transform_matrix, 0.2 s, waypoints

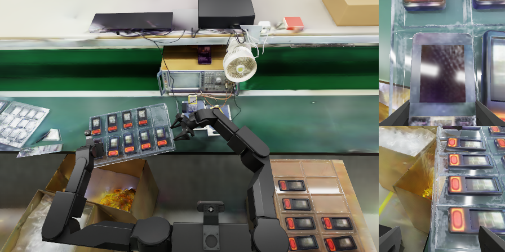R 490 163 897, -23 85 -48, 97 26 0, 70. L 443 568 807, 56 11 -82, 21 -98 1, 54. Camera -123 48 1860, 56 3 -83, 2 -100 -3
right matrix: -0.125 0.966 -0.228 0.490 0.461 0.260 0.848 0.163 0.878 0.001 -0.478 0.897; gripper: 0.070
left matrix: 0.802 0.209 0.559 0.443 0.180 -0.978 0.108 0.568 0.569 0.014 -0.822 0.807; gripper: 0.054

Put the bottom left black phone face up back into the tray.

right matrix: -0.129 0.964 -0.233 0.490 0.455 0.266 0.850 0.163 0.881 0.004 -0.473 0.898
left matrix: 0.801 0.234 0.551 0.442 0.196 -0.972 0.128 0.578 0.566 0.006 -0.825 0.800; gripper: 0.042
